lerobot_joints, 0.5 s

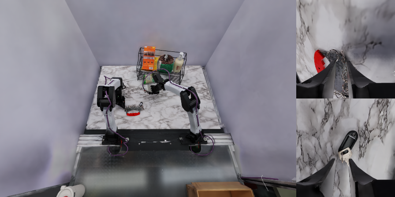R joints 33 126 96 -32 -22 -67, 416 9 34, 14 55 -82, 94 19 29, 21. L joints -3 121 85 -82 -2 -101, 274 265 29, -48 7 -87, 87 14 -47, 17. Camera -162 59 956, 49 -1 -87, -1 -100 1
{"right_j1.pos": 33.4, "right_j2.pos": 126.1, "right_j3.pos": 96.0, "right_j4.pos": -32.0, "right_j5.pos": -21.9, "right_j6.pos": -67.3, "right_grip.pos": 24, "left_j1.pos": -2.9, "left_j2.pos": 120.8, "left_j3.pos": 84.6, "left_j4.pos": -82.3, "left_j5.pos": -2.0, "left_j6.pos": -100.7, "left_grip.pos": 20}

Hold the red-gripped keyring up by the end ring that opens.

{"right_j1.pos": 33.8, "right_j2.pos": 127.2, "right_j3.pos": 96.3, "right_j4.pos": -31.1, "right_j5.pos": -21.8, "right_j6.pos": -66.9, "right_grip.pos": 23, "left_j1.pos": -3.0, "left_j2.pos": 121.0, "left_j3.pos": 83.0, "left_j4.pos": -80.1, "left_j5.pos": -2.1, "left_j6.pos": -100.6, "left_grip.pos": 19}
